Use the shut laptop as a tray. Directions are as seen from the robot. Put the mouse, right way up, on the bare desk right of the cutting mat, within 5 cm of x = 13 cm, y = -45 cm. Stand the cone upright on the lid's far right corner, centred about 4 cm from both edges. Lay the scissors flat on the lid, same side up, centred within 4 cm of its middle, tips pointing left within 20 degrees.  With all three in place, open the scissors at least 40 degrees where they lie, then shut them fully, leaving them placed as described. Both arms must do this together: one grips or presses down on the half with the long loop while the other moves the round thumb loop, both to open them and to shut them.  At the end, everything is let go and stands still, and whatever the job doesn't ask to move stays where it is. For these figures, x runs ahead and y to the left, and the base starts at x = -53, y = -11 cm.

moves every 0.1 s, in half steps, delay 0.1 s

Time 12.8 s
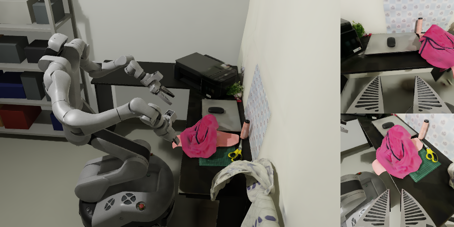C534 R510764577532584545582499443027e404709535 L505780709576563486482499402086e370737758 E500527

B521496503
B521496503
B521496503
B521495503
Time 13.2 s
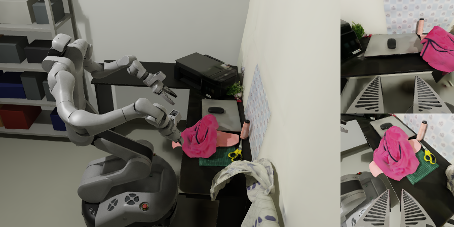C534 R515764577532584545582499443027e410709534 L510780709576563487483499401086e375737757 E500527

B521495504
B521495504
B521496504
B522496503
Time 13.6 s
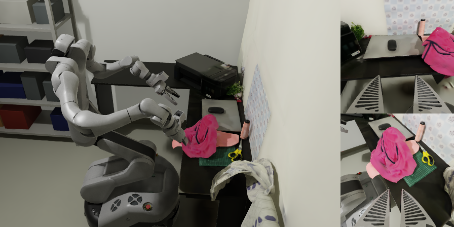C534 R521764577531584545583499444027e416709533 L514780708576563487484499401086e379737755 E500527

B522496503
B522496503
B522495503
B521495504
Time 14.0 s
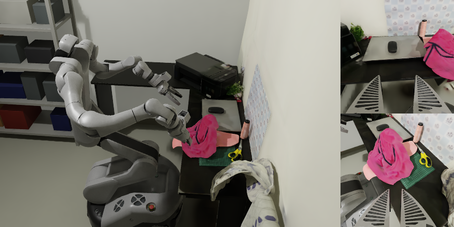C534 R526764576531584545583499444027e421709532 L519780708576563488484499401086e383737754 E500527

B521495504
B521496504
B521496503
B521496503
